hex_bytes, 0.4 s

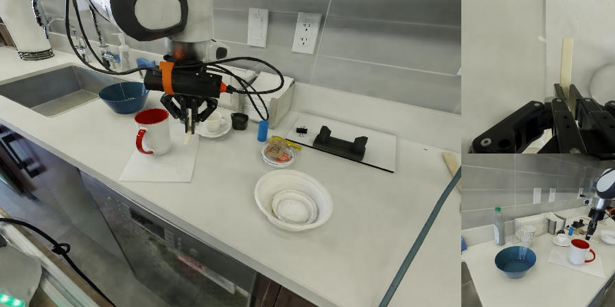R -99 310 492, -9 99 7, -99 -9 5, 11. Camera 411, 1 62 78, 100 -1 0

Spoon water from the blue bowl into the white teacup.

90B88F9BC8677EC715FFF
